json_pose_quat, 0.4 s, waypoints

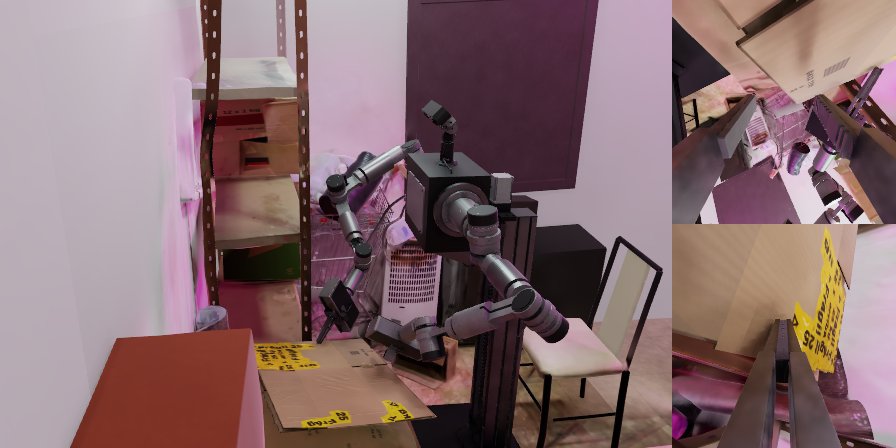R 397 172 85, 51 76 -41, 43 19 89, 0. L 234 284 108, 19 -72 -67, 89 -16 43, 48. Camera 527 1773 1033, -10 -93 -34, -99 11 0
{"right": {"position": [0.397, 0.172, 0.085], "rotation": [0.094, 0.344, 0.765, 0.536], "gripper": 0.000}, "left": {"position": [0.234, 0.284, 0.108], "rotation": [0.384, 0.747, 0.524, -0.141], "gripper": 0.048}}

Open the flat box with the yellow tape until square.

{"right": {"position": [0.396, 0.170, 0.083], "rotation": [0.091, 0.347, 0.766, 0.533]}, "left": {"position": [0.235, 0.284, 0.102], "rotation": [0.380, 0.748, 0.526, -0.135], "gripper": 0.046}}
